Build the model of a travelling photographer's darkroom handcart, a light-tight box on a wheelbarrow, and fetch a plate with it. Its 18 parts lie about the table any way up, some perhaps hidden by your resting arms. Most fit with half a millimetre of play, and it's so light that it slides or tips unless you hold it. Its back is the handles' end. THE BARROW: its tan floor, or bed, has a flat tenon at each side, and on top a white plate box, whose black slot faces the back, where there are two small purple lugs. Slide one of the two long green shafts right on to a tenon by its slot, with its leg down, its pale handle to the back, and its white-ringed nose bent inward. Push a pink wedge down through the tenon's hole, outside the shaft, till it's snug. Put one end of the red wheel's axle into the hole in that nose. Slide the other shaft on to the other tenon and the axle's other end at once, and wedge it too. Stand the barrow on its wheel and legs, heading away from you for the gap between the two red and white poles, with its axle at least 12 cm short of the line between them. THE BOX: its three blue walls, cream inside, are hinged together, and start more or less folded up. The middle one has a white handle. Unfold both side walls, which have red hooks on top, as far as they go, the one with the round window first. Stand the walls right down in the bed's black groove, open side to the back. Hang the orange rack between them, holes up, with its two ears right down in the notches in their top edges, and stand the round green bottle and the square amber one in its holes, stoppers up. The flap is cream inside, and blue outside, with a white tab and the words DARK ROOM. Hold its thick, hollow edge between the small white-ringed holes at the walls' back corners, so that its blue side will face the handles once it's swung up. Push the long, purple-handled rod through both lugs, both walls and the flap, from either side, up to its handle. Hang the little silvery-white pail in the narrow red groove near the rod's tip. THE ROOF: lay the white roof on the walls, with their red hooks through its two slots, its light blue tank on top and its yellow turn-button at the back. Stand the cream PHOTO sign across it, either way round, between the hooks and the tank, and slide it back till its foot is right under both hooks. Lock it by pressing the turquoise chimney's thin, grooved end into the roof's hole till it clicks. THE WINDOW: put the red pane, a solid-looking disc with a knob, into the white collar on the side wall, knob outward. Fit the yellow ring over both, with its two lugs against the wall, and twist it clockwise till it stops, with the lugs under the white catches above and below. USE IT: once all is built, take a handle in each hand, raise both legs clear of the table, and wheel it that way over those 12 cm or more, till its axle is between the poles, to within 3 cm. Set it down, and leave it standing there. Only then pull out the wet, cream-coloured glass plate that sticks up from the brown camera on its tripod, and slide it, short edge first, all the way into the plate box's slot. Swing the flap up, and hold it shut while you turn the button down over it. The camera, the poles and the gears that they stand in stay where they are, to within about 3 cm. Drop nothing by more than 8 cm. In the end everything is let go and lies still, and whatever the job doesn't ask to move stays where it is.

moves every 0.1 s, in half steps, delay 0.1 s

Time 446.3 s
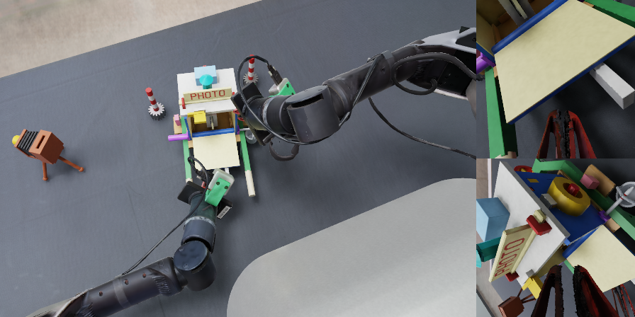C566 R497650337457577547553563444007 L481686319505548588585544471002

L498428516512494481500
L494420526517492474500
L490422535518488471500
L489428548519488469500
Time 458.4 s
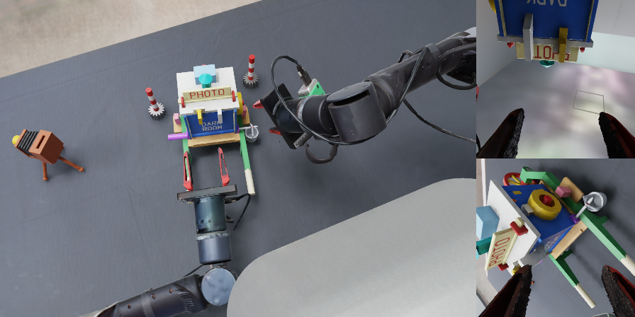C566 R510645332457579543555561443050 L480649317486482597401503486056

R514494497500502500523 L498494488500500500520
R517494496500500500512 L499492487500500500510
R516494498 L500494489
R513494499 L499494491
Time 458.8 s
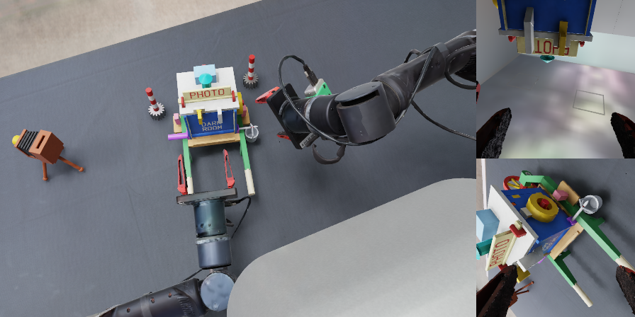C566 R512644331457579544555561443072 L480647315486482597401503486075

R512494498 L499494491
R510494497 L499494491
R510496497 L499496493
R509496499 L500496494
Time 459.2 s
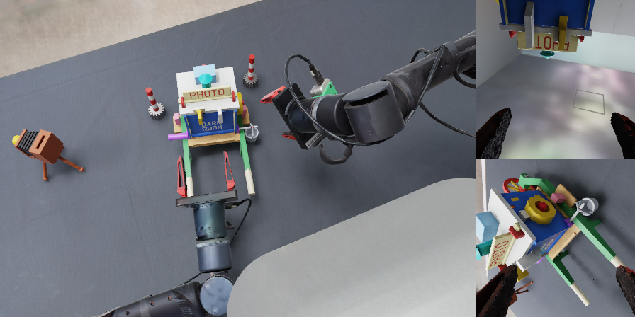C566 R515643331457579544555561443072 L481646314486482597401503486075

R509498499 L500496494
R507498499 L500496494
R505498498 L500498496
R503498499500500500523 L497498497500500500520
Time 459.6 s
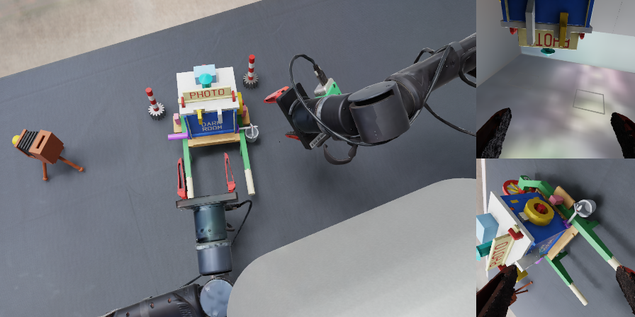C566 R516643331457579544555561443072 L481645312486482597401503486075

R504498500500500500523 L498496495500500500520
R505496498500500500512 L500496496500500500510
R505496498 L500498496
R504496500
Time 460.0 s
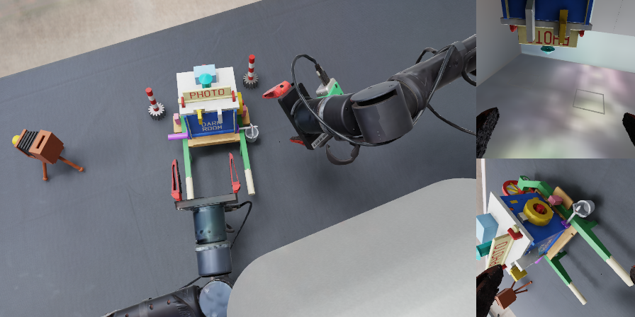C566 R517643330457579544555561443094 L481644312486482597401503486094

R504498500 L500498496
R506498500 L500498496
R505498498 L500498496
R507498499 L500498496
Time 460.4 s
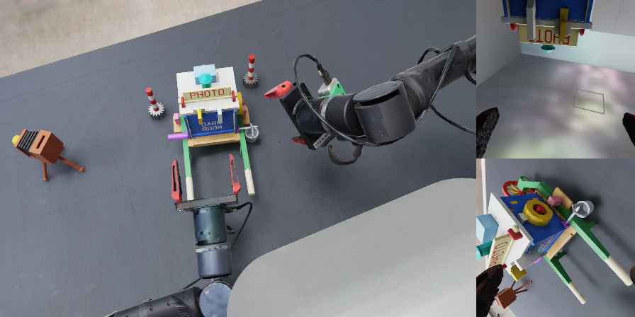C566 R518642330457579544555561443094 L481644311486482597401503486094

R505498498 L500496496
R504498500 L500496496
hold
hold
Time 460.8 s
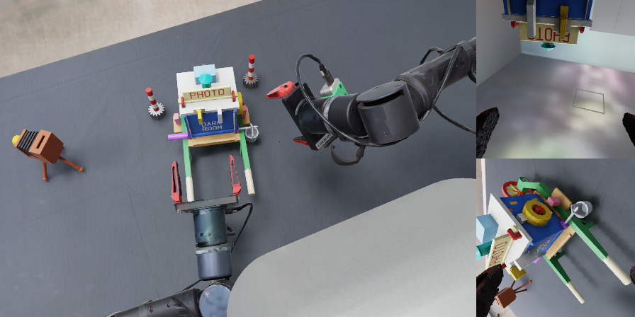C566 R519642330457579544555561443094 L481643310486482597401503486094

hold
hold
hold
hold
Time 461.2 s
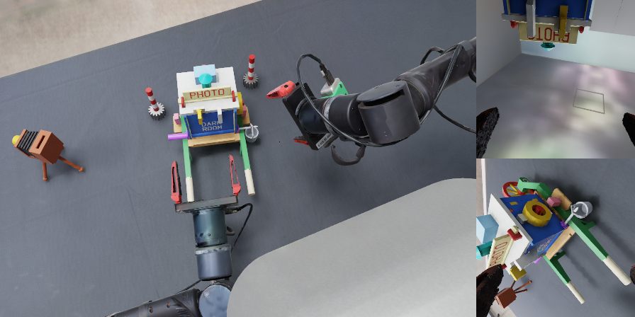C566 R519642330457579544555561443094 L481643310486482597401503486094

hold
hold
hold
hold
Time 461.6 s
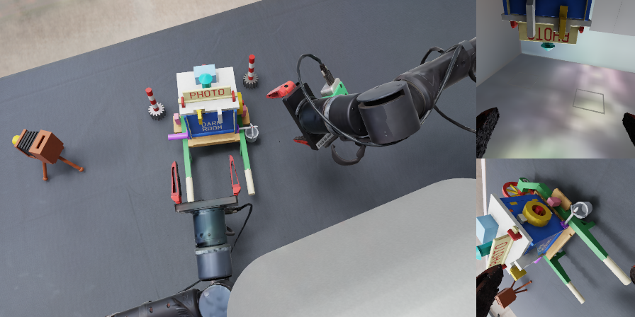C566 R519642330457579544555561443094 L481643310486482597401503486094

hold
hold
hold
hold
